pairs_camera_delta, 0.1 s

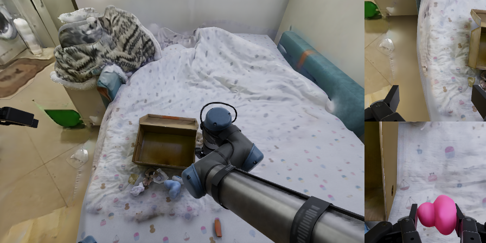R 124 162 751, 7 55 83, 100 -5 -5, 44. L -419 6 442, -3 24 97, 100 3 2, 88. Camera 987, 0 -69 -72

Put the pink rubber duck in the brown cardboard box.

R: position x=-104 y=-38 z=-17 rotation rx=+6.8 ry=+1.0 rz=+3.7 grip=-40
